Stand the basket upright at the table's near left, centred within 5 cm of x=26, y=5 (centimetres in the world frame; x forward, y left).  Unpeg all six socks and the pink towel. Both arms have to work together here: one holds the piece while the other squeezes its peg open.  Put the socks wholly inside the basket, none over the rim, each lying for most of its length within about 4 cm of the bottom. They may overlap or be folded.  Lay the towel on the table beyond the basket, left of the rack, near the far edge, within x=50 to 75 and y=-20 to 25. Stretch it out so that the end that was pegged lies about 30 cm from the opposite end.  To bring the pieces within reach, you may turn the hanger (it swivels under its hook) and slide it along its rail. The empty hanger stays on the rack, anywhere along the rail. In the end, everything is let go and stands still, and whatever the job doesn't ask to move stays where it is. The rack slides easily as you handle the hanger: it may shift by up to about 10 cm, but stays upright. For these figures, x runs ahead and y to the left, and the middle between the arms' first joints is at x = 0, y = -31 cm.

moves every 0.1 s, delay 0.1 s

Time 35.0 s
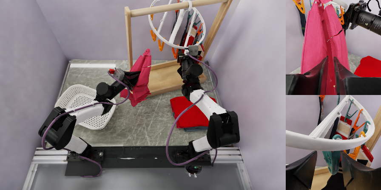C559 R563649408501470595598482493045 L502659373575463555558498419012

R500498500 L500497499
L499496499
L499496500
L500497500
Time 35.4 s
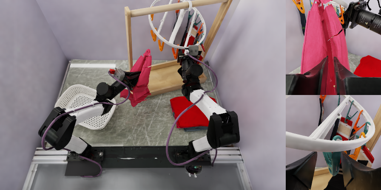C559 R563648408501469595598482493045 L502659373575463555558498419012

hold
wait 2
R495499499500502502500 L491500507500496500490
R490499498499503503500 L482502513499491500490
R478499496498506506500 L460506528498481501490
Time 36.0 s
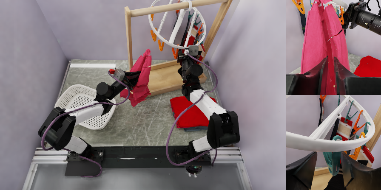C559 R563648408502469595598482493045 L502659373575463555558498419012

R467498495497509508500 L441510540496472503490
R462497498496512510500 L425516551495466504490
R463498501495515511500 L422521554493463504490
R474501505494517511500 L431525557493466504490
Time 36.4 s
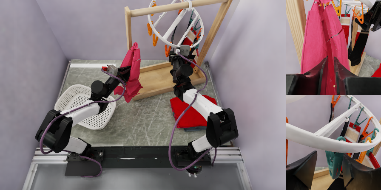C559 R550647407508470595599490488045 L486658384559463572577499436012

R484504507493517510500 L439528559492468503490
R498506506494513506500 L455528566493473501490
R506507504495509504500 L467522572495477499490
R507506502496505502500 L481515575499483496490
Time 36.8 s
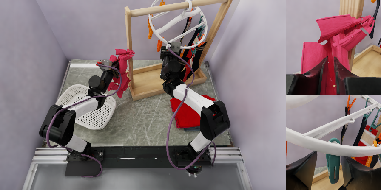C559 R544646408522473594597498477045 L471665401537470588592497461012

R504505502496503501500 L489510576501486494490
R501505502497501500500 L492507576503488493490
R500504502497501500500 L495504575504489492490
R500503503 L492504569504490490490
